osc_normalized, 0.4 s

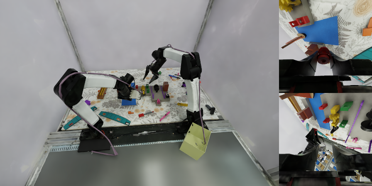R 330 -45 168, -9 59 -80, -22 -80 -56, 50. L 261 135 85, 44 -19 -88, -84 27 -48, 42. Camera -381 67 707, 73 -6 -69, -8 -100 0

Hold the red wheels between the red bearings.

[-0.013, 0.095, -0.029, 0.140, 0.220, -0.005, -0.16, 0.008, -0.269, 0.119, 0.182, -0.266, -0.290, 1.00]
